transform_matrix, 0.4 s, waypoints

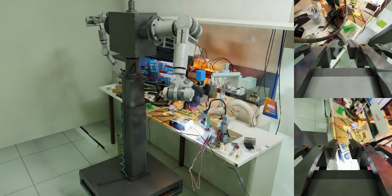R 298 -123 228, 39 59 -71, 92 -15 37, 29. L 345 546 210, 33 -53 -78, -79 -61 8, 22. Base. Camera -892 -1449 907, 55 76 -34, 81 -59 0
right matrix: -0.110 0.916 0.387 0.298 0.796 -0.152 0.586 -0.123 0.595 0.372 -0.712 0.228; gripper: 0.029
left matrix: 0.515 -0.790 0.333 0.345 -0.587 -0.608 -0.535 0.546 0.624 0.080 -0.777 0.210; gripper: 0.022
base: 0.000 0.000 0.000

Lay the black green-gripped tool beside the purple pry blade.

right matrix: -0.111 0.916 0.385 0.297 0.796 -0.150 0.587 -0.124 0.595 0.372 -0.712 0.228; gripper: 0.030
left matrix: 0.437 -0.858 0.269 0.352 -0.591 -0.500 -0.634 0.423 0.678 0.118 -0.726 0.149; gripper: 0.021
